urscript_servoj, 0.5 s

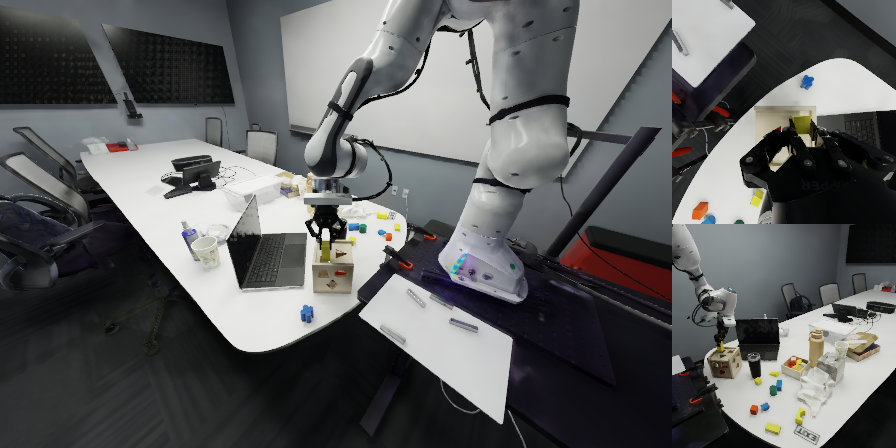R joints 14 17 11 -142 33 148 42, 364 236 189, -26 28 -93, 75 67 -1, 28. Camera 1 611 610, 55 -64 -54, -75 -66 3
servoj([0.2480, 0.3018, 0.1940, -2.4816, 0.5817, 2.5785, 0.7342])
rq_move(173)

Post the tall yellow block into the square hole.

servoj([0.2483, 0.3390, 0.1937, -2.4678, 0.5912, 2.6033, 0.7188])
rq_move(254)
